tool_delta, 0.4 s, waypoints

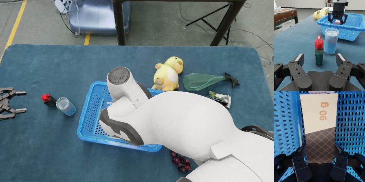R -59 828 272, 0 100 0, -19 0 -98, 60. L -492 749 280, 89 37 25, 27 0 -96, 70. Camera 858, -1 92 40, 100 1 0

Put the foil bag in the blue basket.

R527492392499500501518 L500500500500499500499
